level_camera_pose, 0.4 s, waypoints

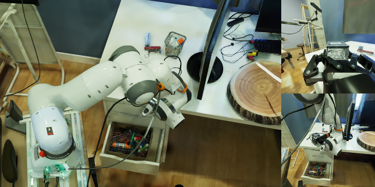R -43 1402 1039, -64 -1 77, 77 0 64, 80. Camera 1476, 0 83 56, 100 0 0
R489850510436499577577500564080

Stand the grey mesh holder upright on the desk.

R490853511439500579579500561040
